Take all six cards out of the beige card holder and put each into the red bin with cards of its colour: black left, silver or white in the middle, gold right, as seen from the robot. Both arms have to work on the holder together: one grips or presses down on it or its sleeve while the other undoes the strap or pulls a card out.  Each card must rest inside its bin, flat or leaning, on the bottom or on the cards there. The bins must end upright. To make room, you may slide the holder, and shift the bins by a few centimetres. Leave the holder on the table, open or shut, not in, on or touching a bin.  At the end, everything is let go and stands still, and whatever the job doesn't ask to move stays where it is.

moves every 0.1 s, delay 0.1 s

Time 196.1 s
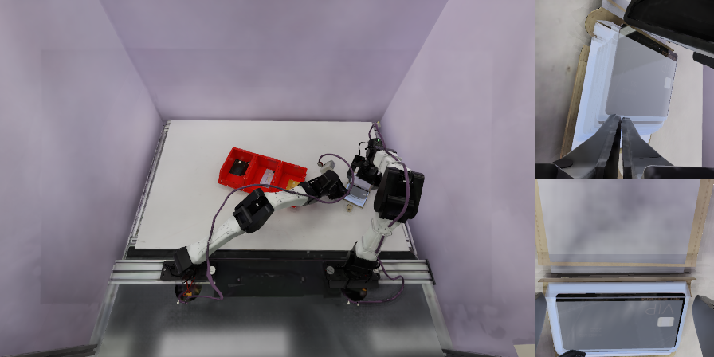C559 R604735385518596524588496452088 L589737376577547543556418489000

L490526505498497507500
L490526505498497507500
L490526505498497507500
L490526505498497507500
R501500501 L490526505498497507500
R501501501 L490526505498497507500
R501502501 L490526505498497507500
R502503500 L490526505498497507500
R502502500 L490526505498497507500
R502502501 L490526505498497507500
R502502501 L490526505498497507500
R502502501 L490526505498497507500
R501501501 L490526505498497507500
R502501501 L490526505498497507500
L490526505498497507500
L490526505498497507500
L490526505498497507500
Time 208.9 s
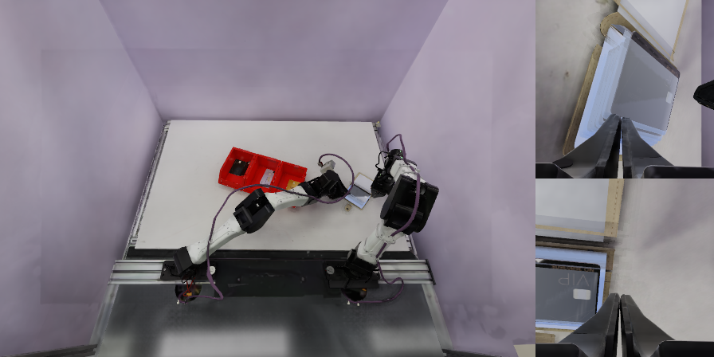C559 R616734370514597519585498447000 L589737377578546543555417488000

R501500507504497501500 L488526503497498508500
R500500507504497500500 L488526503497498507500
R500500507503498500500 L488526503497498507500
R500500507503498500500 L488526503497498507500
R500500507503498500500 L488526503497498508500
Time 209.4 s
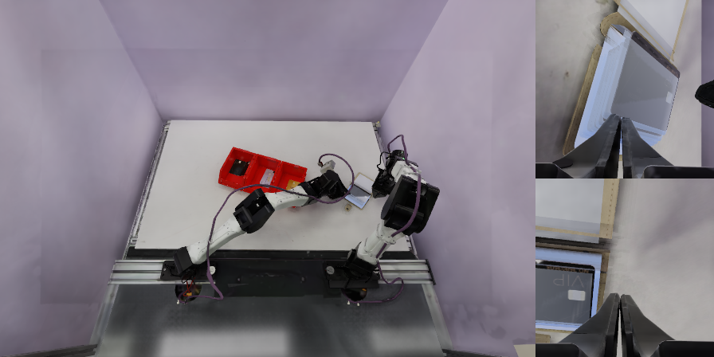C559 R616734370513597521585499448000 L589737377578546543555417488000

R501500505 L488526503497498508500
R500500503 L488526503497498507500
L488526503497498507500
L488526503497498507500
L488526503497498508500
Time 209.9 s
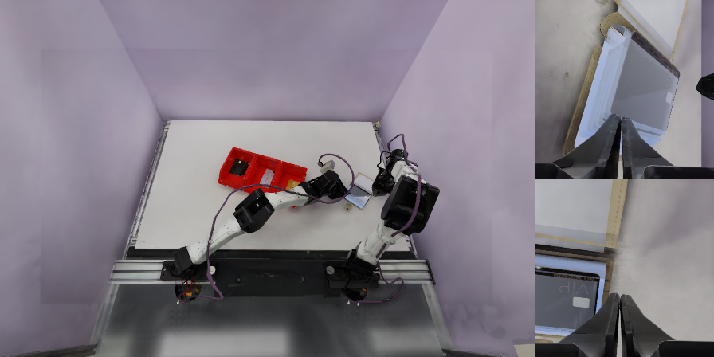C559 R617734372513596523586500449000 L589737377578546543555417488000

L488526503497498508500
R499507498 L489526503497498507500
R498513499 L488526503497498507500
R497516499 L488526503497498507500
R498517501 L488526503497498507500
R499513506500499500500 L488526503497498508500
R499511510500498501500 L488526503497498508500
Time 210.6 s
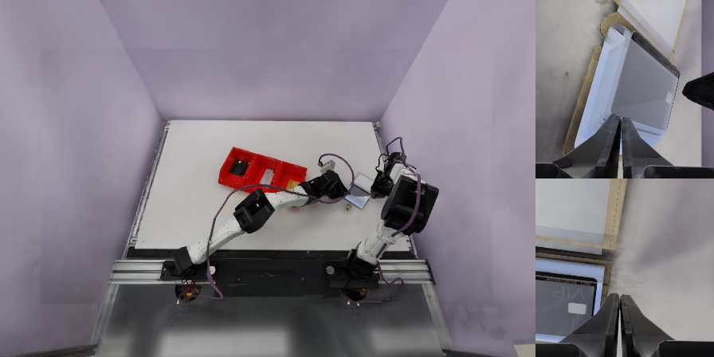C559 R616737371514596523586500449000 L589737377578546543555417488000

R498510513499496501500 L488526503497498507500
R497509515498494501500 L488526503497498507500
R497506518499492500500 L488526503497498507500
R497502521500491500500 L488526503497498508500
R497502520500491500500 L488526503497498507500
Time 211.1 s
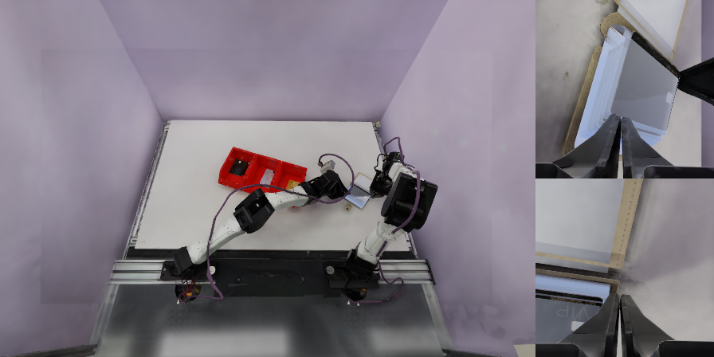C559 R616739373513596524588500452000 L589737377578546543555417488000

R497503520500490501500 L488526503497498507500
R495504519499490502500 L488526503497498508500
R493504518499491502500 L488526503497498508500
R492504516499491502500 L488526503497498508500
R493504512498492502500 L488526503497498508500
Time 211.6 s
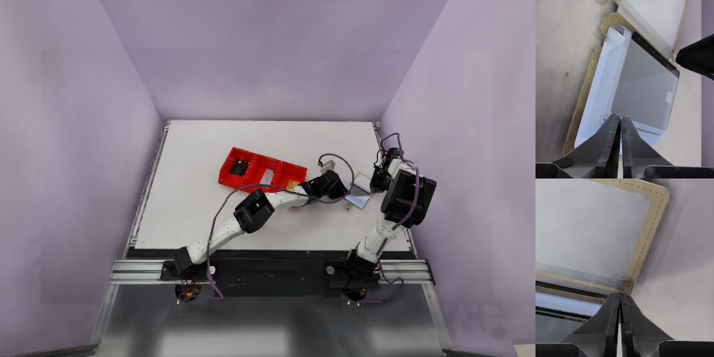C559 R617739379512596526592500461000 L589737377578546543555417488000

R495505508497494502500 L488526503497498508500
R496505506497496502500 L488526503497498507500
R498501501497498502500 L488526503497498507500
R501497498497499502500 L488526503497498508500
R501488498497500501500 L488526503497498508500
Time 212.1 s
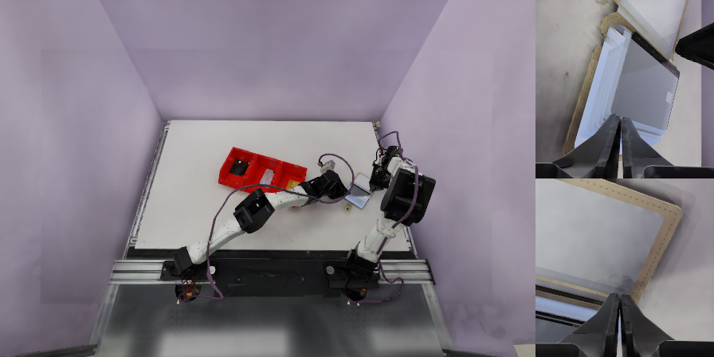C559 R617739380510596527594500465000 L589737377578546543555417488000

R501480500 L489526503497498507500
R500481501 L488526503497498508500
R500485500 L488526503497498507500
R500490499 L488526503497498507500
R500492499 L488526503497498508500
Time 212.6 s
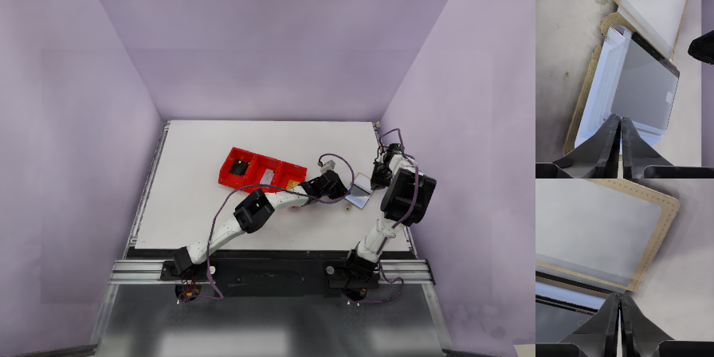C559 R617736380509596525594500465000 L589737377578546543555417488000

R501492501 L488526503497498508500
R501492501 L488526503497498507500
R501492502 L488526503497498507500
R501494502 L488526503497498508500
R501497501 L488526503497498508500
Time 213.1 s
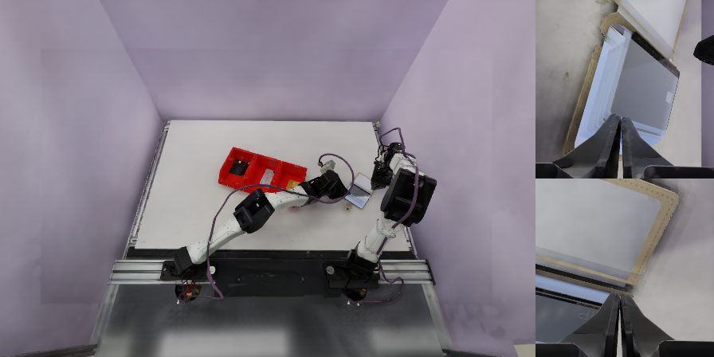C559 R617734380509596525594500465000 L589737377578546543555417488000

L488526503497498508500
L489526503497498507500
L488526503497498507500
R506503500496499497500 L488526503497498507500
R513506501493499494500 L488526503497498507500
R520508501489499491500 L488526503497498508500
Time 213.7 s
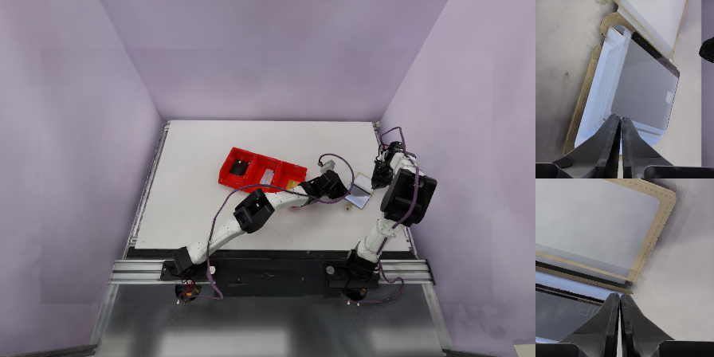C559 R617732381509596525594500465000 L589737377578546543555417488000

R523516499485498489500 L488526503497498508500
R519525493483498490500 L488526503497498508500
R515528490483498491500 L488526503497498508500
R509527490487498494500 L489526503497498507500
R505525494491498496500 L489526503497498507500
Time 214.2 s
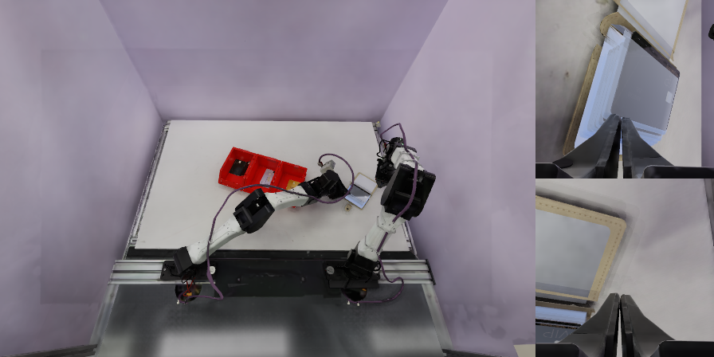C559 R625734382520597515593486466000 L589737377578546543555417488000

R501525496494498497500 L488526503497498507500
R500527497495498498500 L488526503497498508500
R499525497495498498500 L489526503497498508500
R498525496495498499500 L488526503497498508500
R495523497495497499500 L488526503497498507500
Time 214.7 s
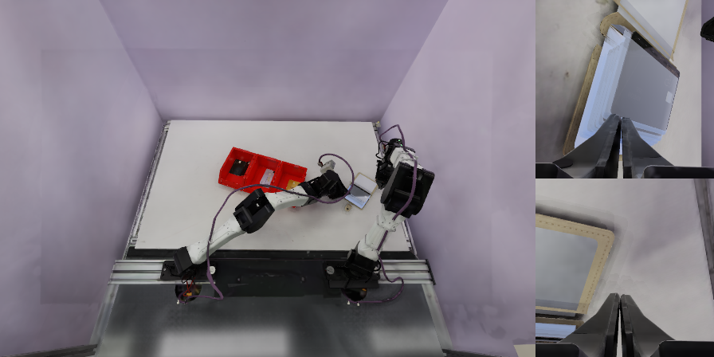C559 R626736382522597513593483466000 L589737377578546543555417488000

R493522500495497499500 L488526503497498507500
R492521502495497499500 L488526503497498507500
R492521503495497500500 L488526503497498508500
R493520505495497500500 L488526503497498508500
R495517508496498499500 L488526503497498507500
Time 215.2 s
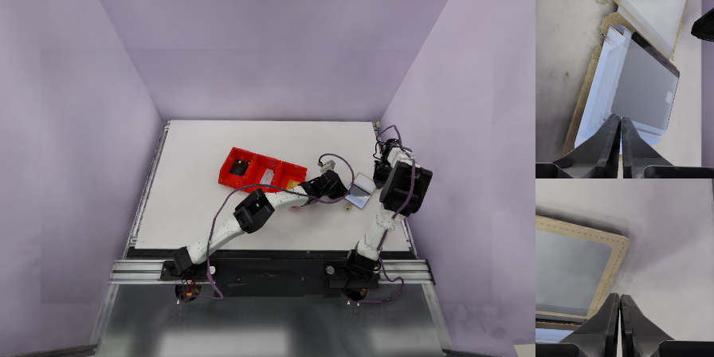C559 R624738383522597512593483468000 L589737377578546543555417488000

R494514512496497499500 L488526503497498507500
R493514512496497499500 L488526503497498508500
R493514511496497499500 L489526503497498507500
R493515508495497499500 L488526503497498507500
R493516506494498500500 L488526503497498507500
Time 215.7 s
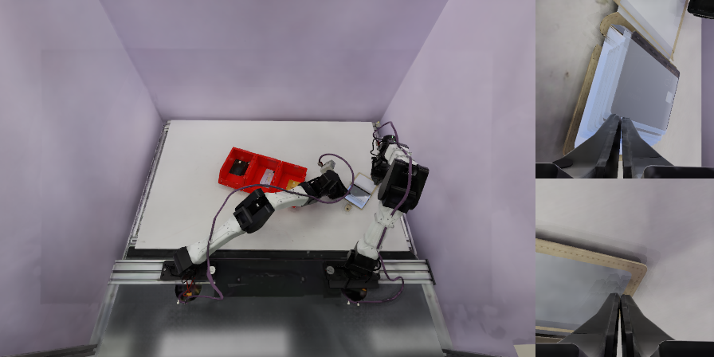C559 R623738389522596515594483471000 L589737377578546543555417488000

R493516507494498500500 L488526503497498507500
R493516507494498500500 L488526503497498508500
R492516506494497500500 L488526503497498508500
R493516502494498500500 L489526503497498507500
R494516498494499499500 L489526503497498507500
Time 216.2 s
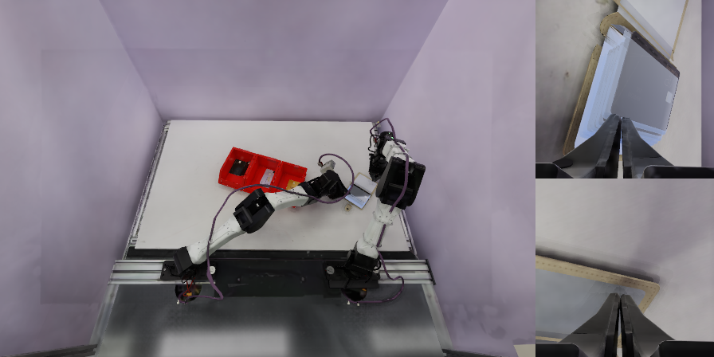C559 R622738393521597515595483473000 L589737377578546543555417488000

R496516495495499499500 L488526503497498507500
R496516495495499499500 L488526503497498507500
R500514493495500500500 L488526503497498508500
R503512491495500500500 L488526503497498508500
R503504491495500500500 L488526503497498508500
R503497491495500500500 L488526503497498507500
R502489493496500499500 L488526503497498507500
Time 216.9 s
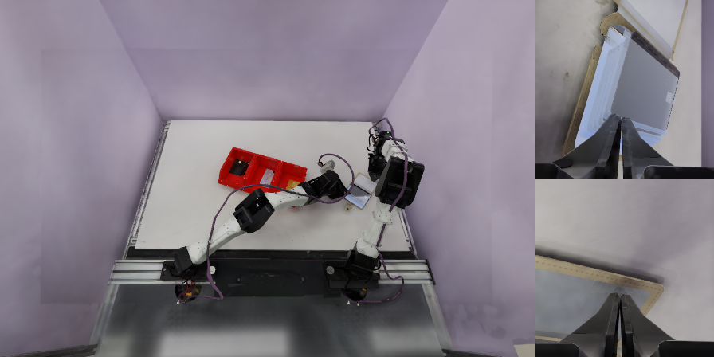C559 R621738393521597514595483474000 L589737377578546543555417488000

R502482495497500499500 L488526503497498508500
R503485496 L488526503497498508500
R502490495 L488526503497498508500
R502494495 L488526503497498507500
R502496496 L489526503497498507500
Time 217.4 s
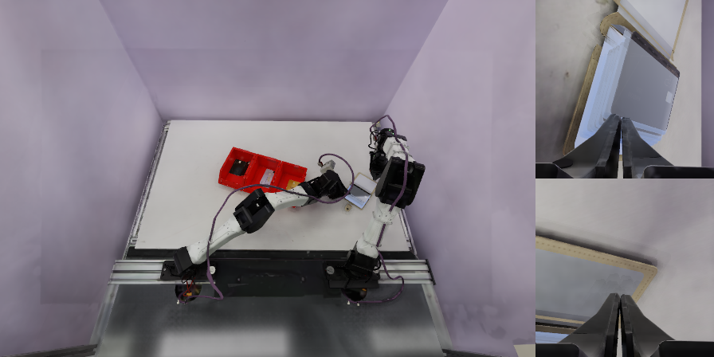C559 R621735393521597511595483474000 L589737377578546543555417488000

R503496497 L488526503497498507500
R503496498 L488526503497498507500
R503496499 L488526503497498507500
R503497500 L488526503497498508500
R502497500 L488526503497498508500
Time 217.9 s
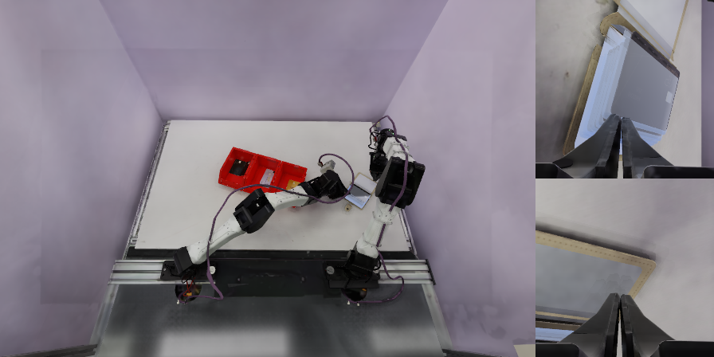C559 R621735392521597510595482474000 L589737377578546543555417488000

R502497501 L489526503497498507500
R501497501 L489526503497498507500
R501497501 L488526503497498507500
R500497501 L488526503497498508500
R500498501 L488526503497498507500
L488526503497498507500
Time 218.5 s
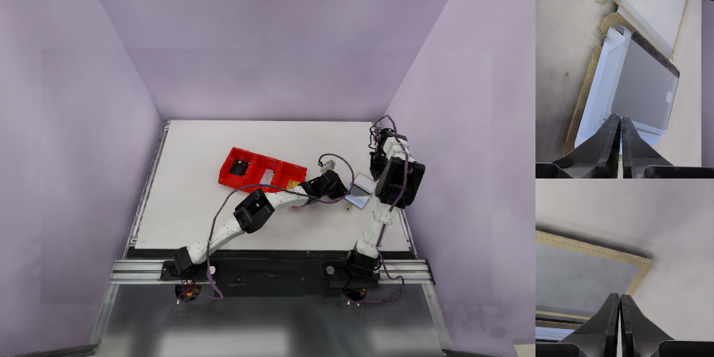C559 R622734392522597510595481474000 L589737377578546543555417488000

L489526503497498508500
L488526503497498507500
L488526503497498508500
R495501496501505502520 L487529502497498508500
R489501493502509504520 L486533501497498509500
R484501490502514505538 L485537500496498510500
R480503486502517507522 L484540500496498511500
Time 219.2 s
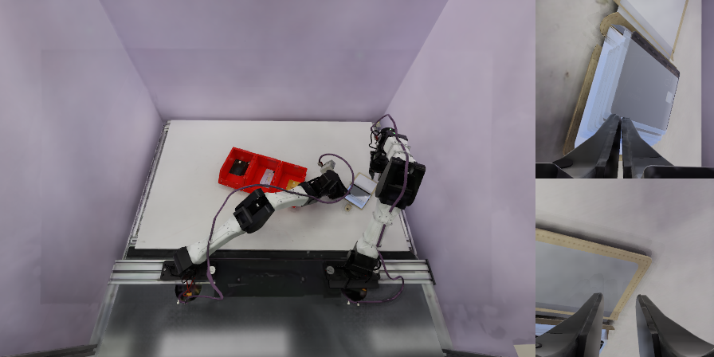C559 R621733392522597511594482472022 L589737377578546543555417488000

R477507484502518509535 L482544499495498512500
R475510483502519510522 L481547498495498513500
R474510484502519510535 L480551497494498513500
R474509487503519510521 L479554497494498514500
R476509490502516508522 L478557496494498515500
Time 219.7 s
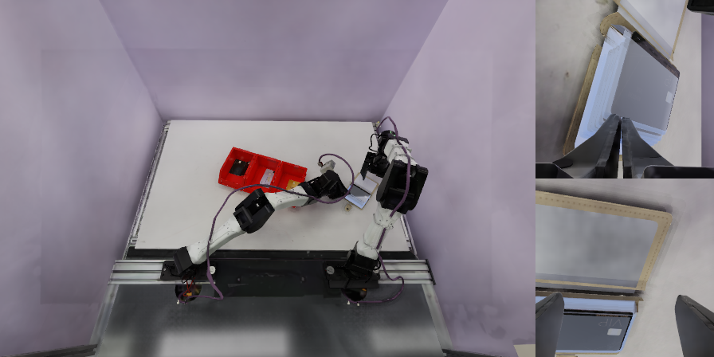C559 R616731386518598510588488454073 L589737377578546543555417488000

R478511492502513507508 L477560495493498516500
R480513494501509505506 L476564494493498517500
R480515495501506504500 L474567494492498518500
R483514497501504503500 L474567494492498518500
R486511500501502503500 L474567494492498518500
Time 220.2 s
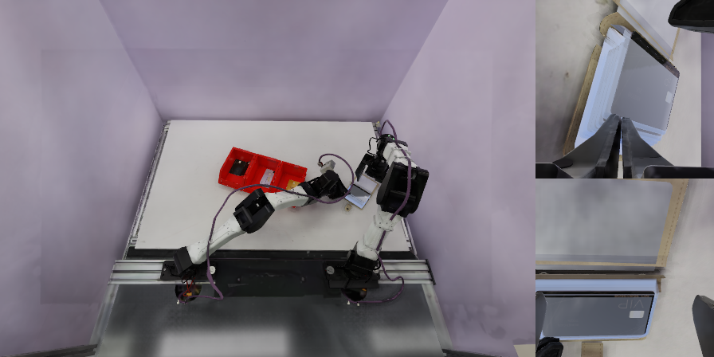C559 R612732383516598509582492443088 L589737377578545543555417488000

R490509502501502502500 L474567493492498518500
R491509502 L474567494492498518500
R491509501 L474567494492498518500
R491509501 L474567494492498518500
R492508500 L474567494492498518500
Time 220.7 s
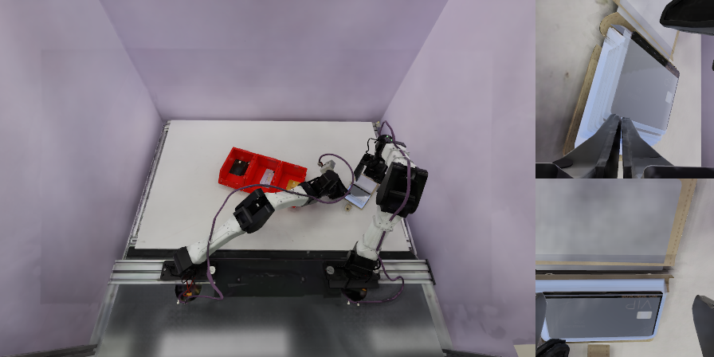C559 R610733383516598510581493442088 L589737377578545543555417488000

R494506499 L474567493492498518500
R497504499 L474567493492498518500
R499503499 L474567494492498518500
L474567494492498518500
L474567494492498518500
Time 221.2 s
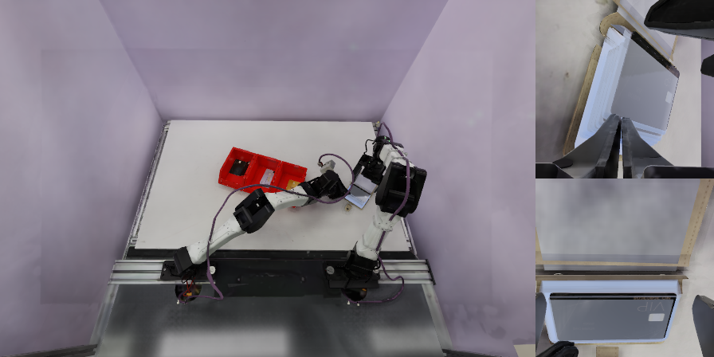C559 R609735383514598510581495442088 L589737377578545543555417488000

L474567494492498518500
R500500500 L500500500500500500500
hold
L499501500
L497502499
L497502499
L497501499
L496500498
L496500498
L495499498
L495498497
L495498497
L496497498
L496497498
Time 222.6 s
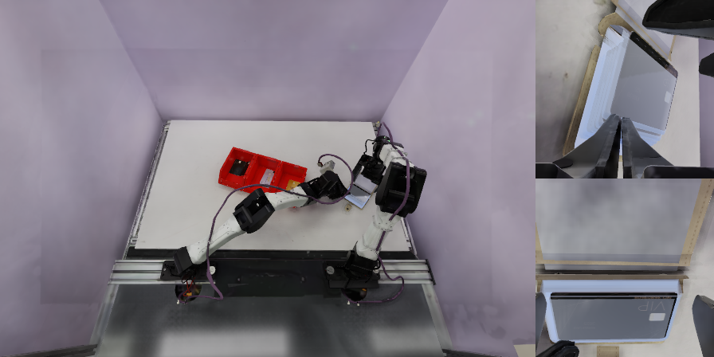C559 R608735383514598510581495442088 L589737377578544544554417488000

L496497498
L496497498
L496497498
L496497498
L496497498
L496499498
L496499498
L496498498
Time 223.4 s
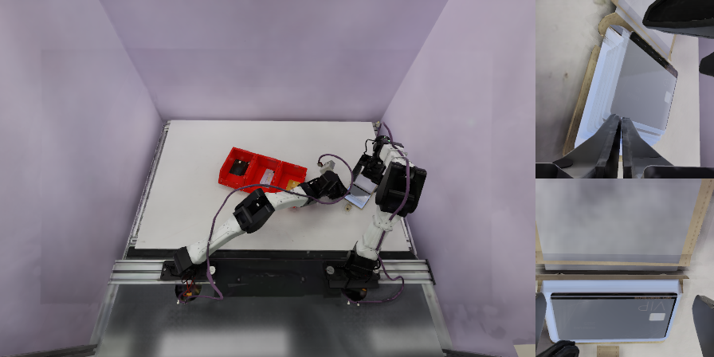C559 R608735383514599510581495442088 L589737377578544544554417488000

L496499498
L495506498499500503500
L495508498
L495510497499500503500
L495511497498500503500
L495512497498500503500
L495514497498500504500
L495515497498500504500
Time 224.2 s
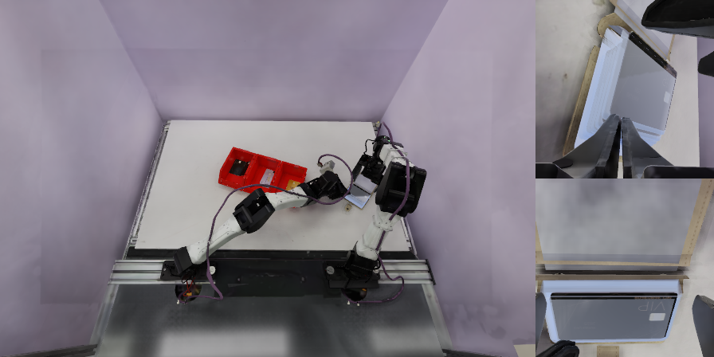C559 R608735383514599510581495442088 L589737377579543544553416487000

L495516497498500504500
L494518497498500504500
L494520497498500504500
L494521497498500504500
L494522497497500505500
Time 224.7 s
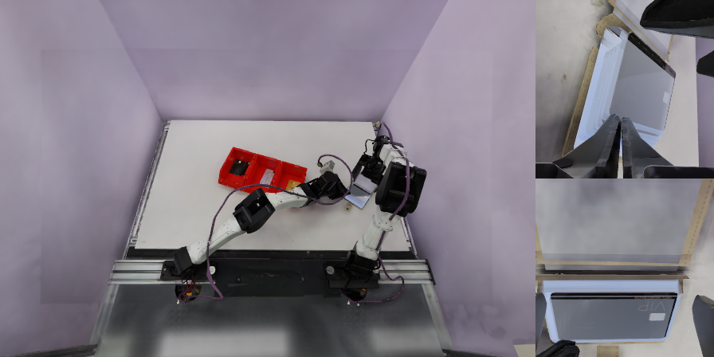C559 R608735383514599510581495442088 L589737377579542544552416487000

L494523497497500505500
L494524497497500505500
L494526497497500505500
L494527497497500505500
L494529497497500505500
L494530497497500505500
L494530496497500505500
L493531496497500506500
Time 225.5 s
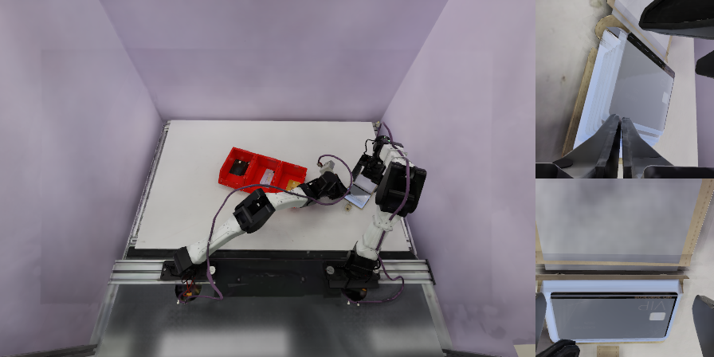C559 R608735383514599510581495442088 L589737377580541544551415486000

L493532496497500506500
L493534496497500506500
L493535496497500506500
L493536496496500506500
L492537495496500507500
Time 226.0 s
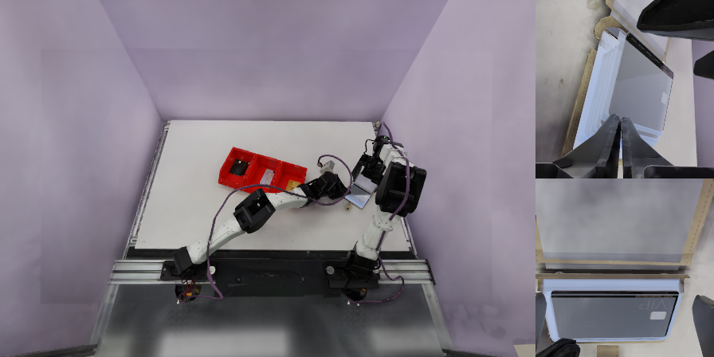C559 R608735383514599510581495442088 L590737377580540545550415486000

L492539495496500507500
L491539495496500508500
L491540495496500508500
L491541495495500508500
L491541495495500508500
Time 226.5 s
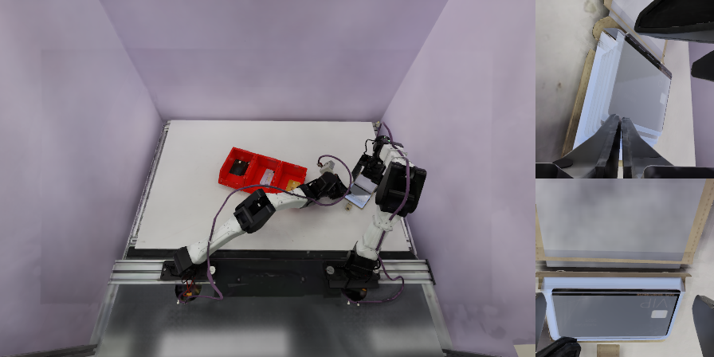C559 R608735383514599510581495442088 L590737378581538545549414485000

L491542494495500508500
L490543494495500509500
L490544494495500509500
L490545494495500509500
L490546494495500509500
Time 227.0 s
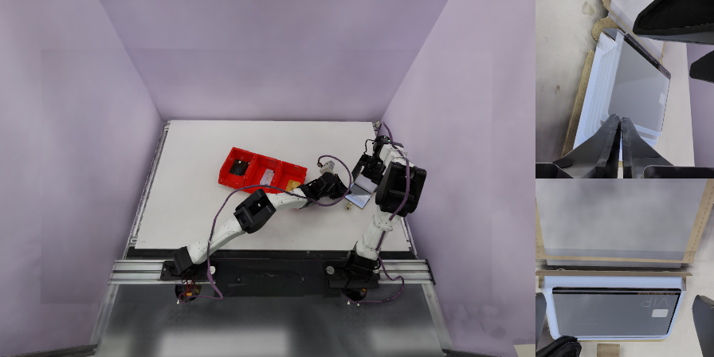C559 R608735383514599510581495442088 L590737378581537545548414484000

L489547494495500510500
L489546493494500510500
L488547493494500511500
L488547493494500511500
R500501500501501500500 L488547493494500511500
R500502499 L488547493494500511500
R500503499501502500500 L488547493494500511500
R500504498 L488547493494500511500
R499505498500503500500 L488547493494500511500
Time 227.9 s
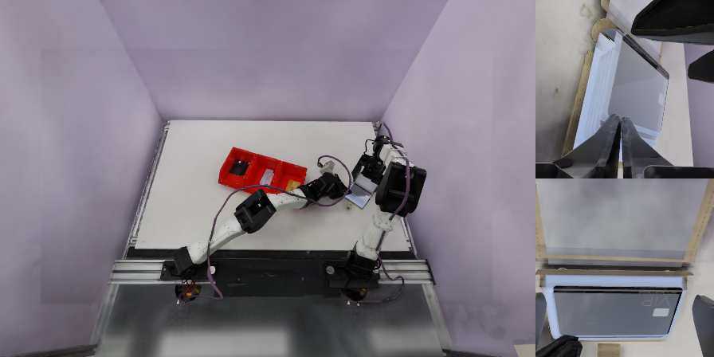C559 R609735384514598510581495442088 L591737378582536545547413484000

R499506497500504500500 L488547493494500511500
R499506495500504500500 L488547493494500511500
R498507495500504500500 L488547493494500511500
R498507495 L488547493494500511500
R499505496 L488547493494500511500
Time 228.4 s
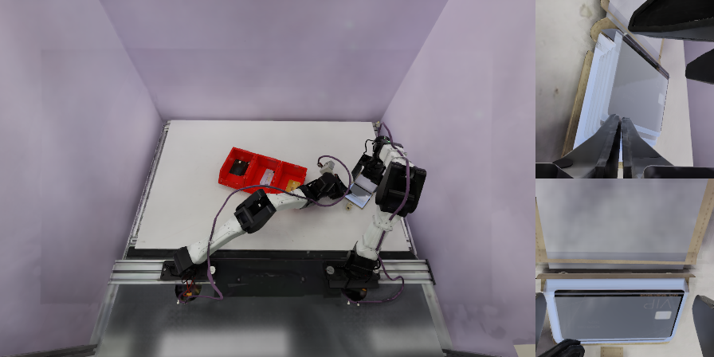C559 R609735384515598510579495440088 L591737378582536545547413484000

R499504496 L488547493494500511500
R499504496 L488547493494500511500
R499504496 L488547493494500511500
R499503496 L488547493494500511500
L488547493494500511500
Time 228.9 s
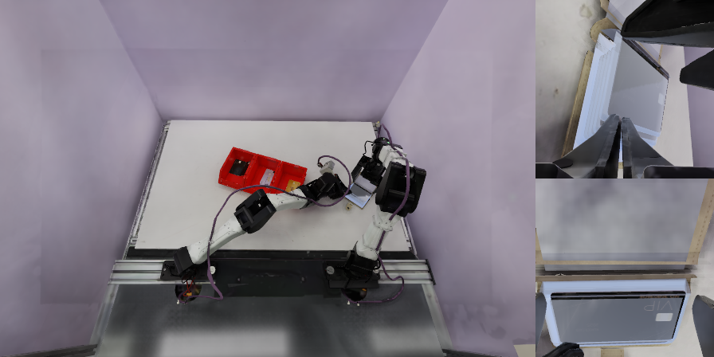C559 R608737383514598510579494439088 L591737378582536545547413484000

L488547493494500511500
R500497501 L488547493494500511500
R500497501 L488547493494500511500
R500497501 L488547493494500511500
R500497501 L488547493494500511500
R500497501 L488547493494500511500
R500497501 L488547493494500511500
R500497501 L488547493494500511500
R500497501 L488547493494500511500
R500498501 L488547493494500511500
L488547493494500511500
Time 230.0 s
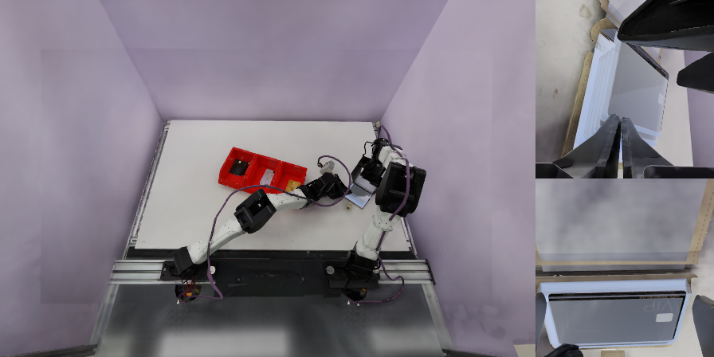C559 R608737382515598510578494438088 L591737378582535545547413484000

L488547493494500511500
L488547493494500511500
L488547493494500511500
L488547493494500511500
R501500501 L488547493494500511500
R502501501 L488547493494500511500
R502501502 L488547493494500511500
R502501502 L488547493494500512500
R502502502 L488547493494500512500
R502503502 L488547493494500511500
R502504502 L488547493494500512500
R502504501 L488547493494500512500
R502505501 L488546493494500511500
R501506500 L488547493494500512500
R501507500 L488547493494500512500
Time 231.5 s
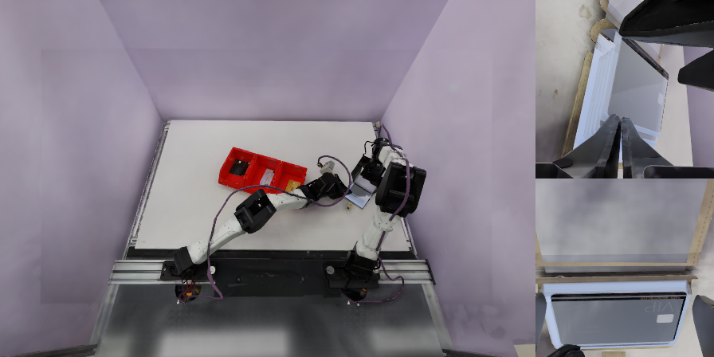C559 R608737383515598511578495438088 L591737378582535545546413484000

R501507499 L488547493494500512500
R501508498 L488547493494500512500
R501508498 L488547492494500512500
R500508497 L488547493494500512500
R500508497 L488547493494500512500
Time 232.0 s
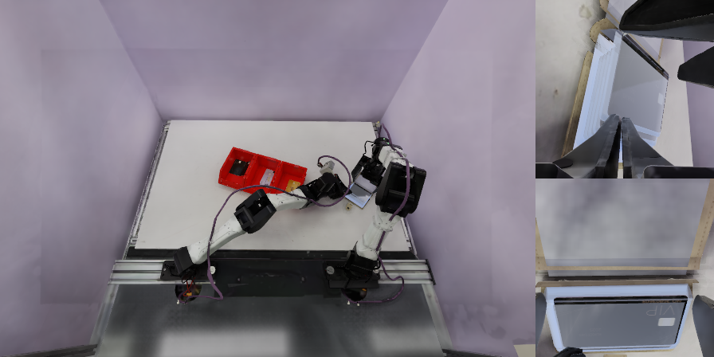C559 R609737384515598512578495438088 L591737378582535545546413484000

R500508496 L488547493494500512500
R500508496 L488547493494500512500
R500508496 L488547493494500512500
R500507497 L488547493494500512500
R500506497 L488547493494500512500
R500506498 L488547493494500512500
R500506498 L488547493494500512500
R500505498 L488547493494500512500
R500505497 L488547493494500512500
R500505497 L488547492494500512500
R500505497 L488547492494500512500
R500505496 L488547493494500512500
R500505496 L488547493494500512500
R501505496 L488547492494500512500
R501505496 L488547492494500512500
R501504495 L488547493494500512500
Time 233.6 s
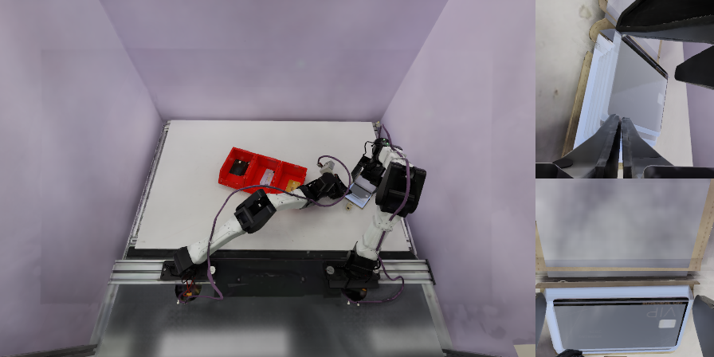C559 R609737384515598512578496438088 L591737378582535545546413484000

R501504495 L488547493494500512500
R501504494 L488547493494499512500
R502504494 L488547492494499512500
R502504494 L488547492494500512500
R502504493 L488547492494500512500
R503504493 L488547492494500512500
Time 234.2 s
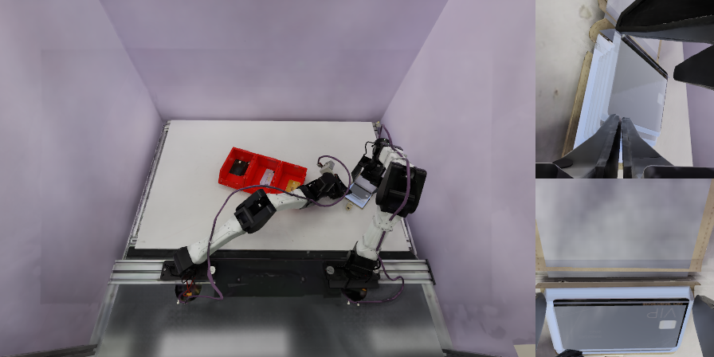C559 R609737384514598512578497438088 L591737378582535545546413484000

R502504493 L488547492494499512500
R502504493 L488547492494500512500
R502504493497499499500 L488547492494500512500
R503504493497499499500 L488547493494499512500
R502503493497499499500 L488547492494499512500
R502503493497499499500 L488547492494500512500
R502503493497499499500 L488547493494500512500
R502503493497499499500 L488547492494500512500
R503503493497499498500 L488547492494500512500
R503503492497499498500 L488547492494499512500
R503503492497499498500 L488547492494499512500
R503503492496499498500 L488547492494499512500
R503502492496500497500 L488547492494500512500
R504502492496500497500 L488547492494500512500
R504502491496500497500 L488547493494499512500
R505502491496500497500 L488547492494499512500
R504502491495500497500 L488547492494499512500
R504501491495500496500 L488547492494500512500
R505501491495500496500 L488547492494500512500
R506501490495500496500 L488547492494500512500
R506501490495500496500 L488547492494499512500
R506500490494500495500 L488547492494499512500
R506500490494500495500 L487547492494499512500
R506500490494500495500 L488547492494500512500
R506500490494500495500 L488547492494500512500
R506501490494500496500 L487547492494499512500
R506501490494500496500 L488547492494499512500
R506500490494500496500 L488547492494500512500
R506501490494500496500 L488547492494500512500
R506501490494500496500 L488547492493499512500
R506500489495500496500 L488547492494499512500
R506500489495500496500 L487547492494499512500
R506500489495500496500 L488547492494500512500
R506500489495500496500 L488547492494500512500
R506500488495500496500 L488547492493500512500
R506500488495500496500 L487547492494499512500
R506500488495500496500 L488547492494500512500
R506500488495500496500 L488547492494499512500
R506500487495500496500 L487547492494499512500
R506500487495500496500 L487547492493499512500
R506500487495500497500 L487547492493500512500
R506500487495500497500 L487547492493499512500
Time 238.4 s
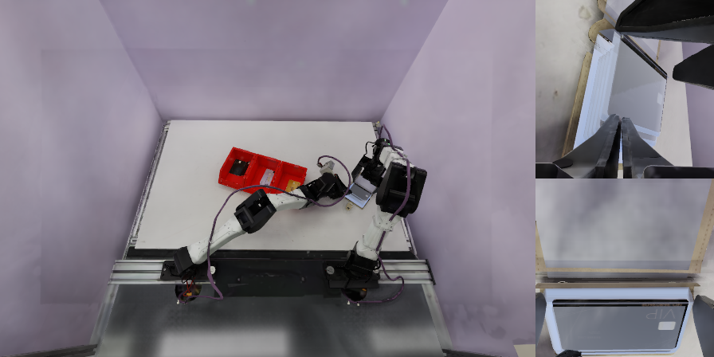C559 R609737384514598513578497438088 L591737378582535545546413483000

R505500487495499497500 L487547492494499512500
R505500487495499496500 L487547492494499512500
R505500487495499496500 L487547492494500512500
R506500487495500496500 L488547492493500512500
R505500487495500497500 L487547492493499512500
R505500487495500497500 L487547492493499512500
R506500487495500497500 L488547492493500512500
R506500487495500496500 L488547492494500512500
R506500487495499496500 L488547492494500512500
R506499486495500497500 L488547492494500512500
R506499486495500497500 L487547492494499512500
R505498488496500497500 L487547492494500512500
R506497489496500497500 L487547492493500513500
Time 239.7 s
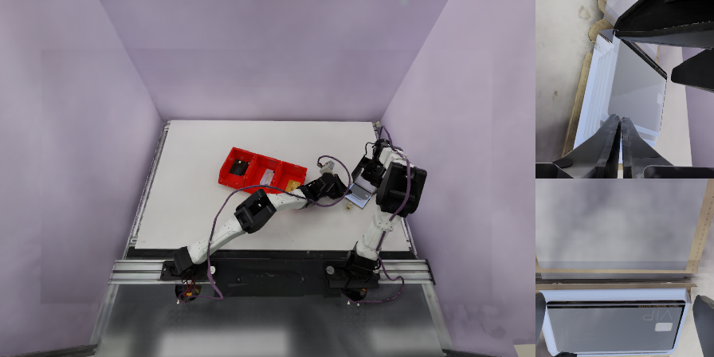C559 R609738383514598512578496438089 L591737378582534545546413483000

R506497489496500497500 L487547492493499513500
R506496490496500497500 L488547492493499513500
R506496491497499497500 L487547492493500513500
R506496491497499497500 L487547492493499513500
R506496491497499497500 L488547492494500513500
R506496491497500497500 L488547492494500513500
R506496491497500497500 L487547492494499513500
R506496491497500497500 L488547492494500513500
R506496491497500497500 L488547492494499513500
R506496491497500497500 L487547492494499513500
R506496491497500497500 L487547492494499513500
R505496491497500498500 L487547492493499513500
R505496492 L487547492493500513500
R505495492498501499500 L487547492494499513500
R504495492 L487547492494499513500
R504495493498502500500 L487547492494499513500
R504494493 L487547492493499513500
R504494493499502501500 L487547492493499513500
R503494493 L488547492494500513500
R503495494500503502500 L487547492494500513500
R503494494500503502500 L487547492494499513500
R502494494500503502500 L487547492494499513500
R502494494500503502500 L487547492494499513500
